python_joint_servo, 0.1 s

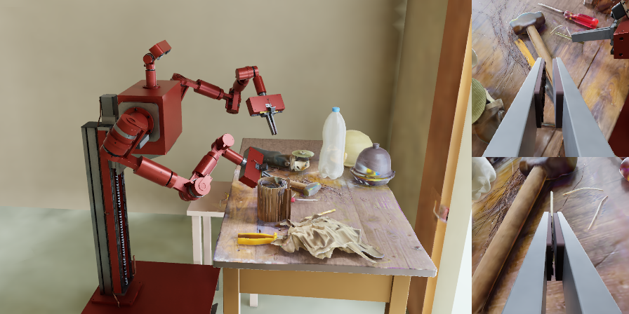R joints 144 -110 -142 -71 -4 77 78, 499 62 53, 79 23 -57, -7 -89 -46, 1. L joints -151 -58 139 -114 -68 84 -10, 481 225 226, 33 -51 -79, -84 -55 0, 5. Camera 529 -1772 832, -10 93 -34, 99 11 0
right.servo_j([2.521, -1.928, -2.477, -1.236, -0.075, 1.340, 1.354])
right.gripper.move(0.001)
left.servo_j([-2.636, -1.018, 2.429, -1.989, -1.183, 1.467, -0.181])
left.gripper.move(0.005)

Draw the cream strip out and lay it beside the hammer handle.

right.servo_j([2.506, -1.936, -2.504, -1.198, -0.095, 1.295, 1.382])
right.gripper.move(0.000)
left.servo_j([-2.630, -1.019, 2.428, -1.990, -1.182, 1.464, -0.172])
